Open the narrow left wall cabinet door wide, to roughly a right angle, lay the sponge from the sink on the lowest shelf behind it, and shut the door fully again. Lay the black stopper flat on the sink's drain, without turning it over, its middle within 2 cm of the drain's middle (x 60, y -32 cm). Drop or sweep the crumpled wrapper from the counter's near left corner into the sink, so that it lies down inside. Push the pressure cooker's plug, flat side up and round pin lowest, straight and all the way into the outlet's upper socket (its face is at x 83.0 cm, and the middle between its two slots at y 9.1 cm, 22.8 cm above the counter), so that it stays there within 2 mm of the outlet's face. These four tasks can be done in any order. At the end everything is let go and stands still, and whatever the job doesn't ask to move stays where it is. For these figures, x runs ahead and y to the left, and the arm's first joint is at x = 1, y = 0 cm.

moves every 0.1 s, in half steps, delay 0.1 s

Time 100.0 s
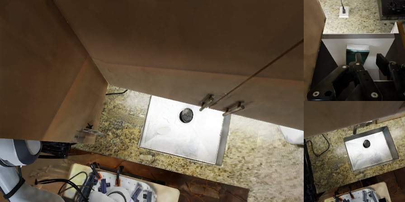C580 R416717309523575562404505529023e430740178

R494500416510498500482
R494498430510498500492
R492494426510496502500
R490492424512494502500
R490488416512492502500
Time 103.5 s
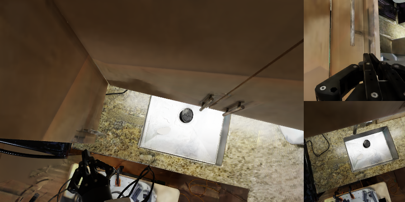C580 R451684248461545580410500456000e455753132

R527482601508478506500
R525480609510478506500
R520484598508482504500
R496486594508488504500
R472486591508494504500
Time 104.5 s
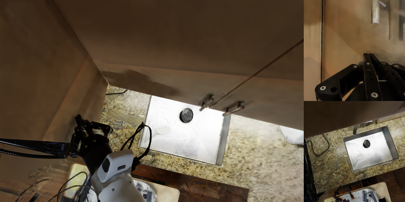C580 R444679271449537578417502444000e459746145

R419514550498524502500
R421516556496524502500
R431516556496524502500
R434516566496524502500
R436514576498526502500
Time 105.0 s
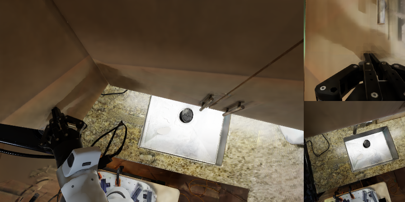C580 R428679277457537582412501453000e450745144

R444512575498524502500
R448512585498524502500
R450510591498526502500
R458506589498524500500
R462500597500524500500
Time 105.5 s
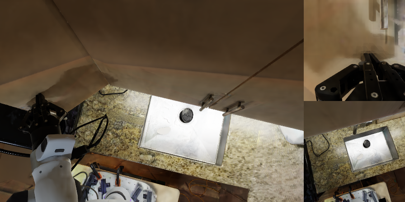C580 R416681287466537586407501463000e443744149

R467496605500524502500
R475494603500524502500
R481494605500522502500
R487492604502522502500
R492488598502520504500
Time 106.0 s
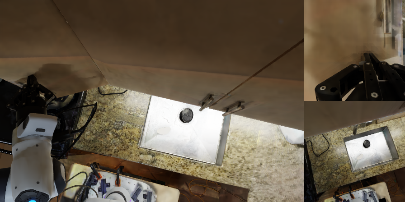C580 R409682301476539589404501473000e438741159

R496488592504518504500
R500488570504514504500
R504488562504514502500
R505488554504512502500
R503486546504512502500
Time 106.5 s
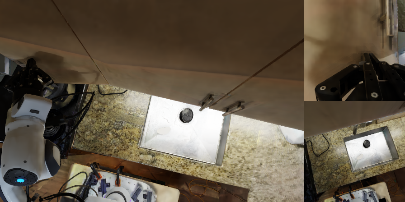C580 R408682313482539590402501480000e436740169

R503488542504510502500
R503488540504510502500
R503488538504508504500
R503490538502508504500
R503490538502508502500
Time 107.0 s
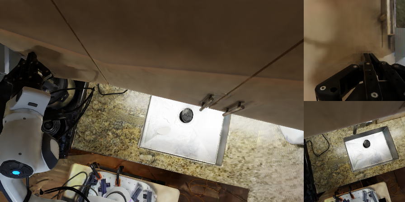C580 R408682318485539591401501483000e436739174

R503492536502508502500
R503494530502506502500
R503494522502506502500
R502494516502506502500
R500494514502506502500
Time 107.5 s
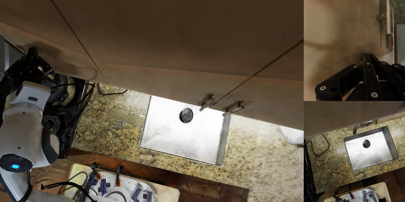C580 R408681321486538591401501485000e437739177

R500496512502506502500
R500498512502506502500
R500498512
R500500512
R502500512
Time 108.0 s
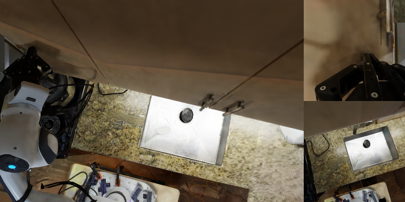C580 R408681321488538592401500487000e436739178

R502500512
R502500512
R502500512
R502500512
R502500512
R507476474502498500540
R510450436502498500540
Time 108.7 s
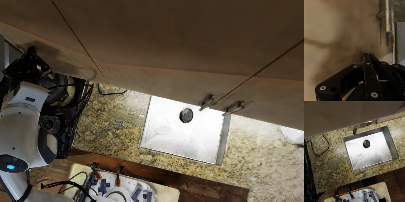C580 R408680321488538592401500487001e436739178

R515428398500500500540
R517420368498498500540
R509444386496498500540
R502472420494496500540
R499500456494496498540
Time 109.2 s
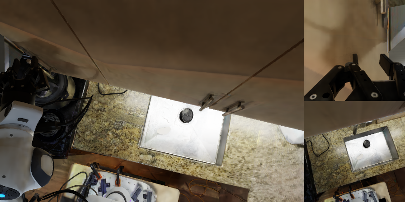C580 R411667308490534593401500489043e436739175

R497512478492494500535
R500516484494494500525
R498514482494494500516
R498510480496496498507
R500508482
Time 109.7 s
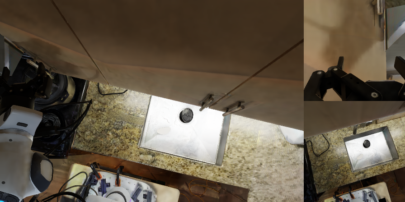C580 R411667306488536593401499488083e436739174

R500506484
R500504490
R500504496
R500504502
R500502504
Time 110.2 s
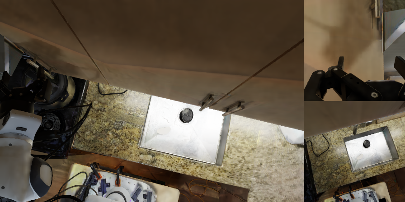C580 R410668303488537592401500487083e436739173

R500500504
R500498502
R500496502
R500496502
R500496502
R500496502
R498496502
R498496502
R498496502
R498496502
R498496502
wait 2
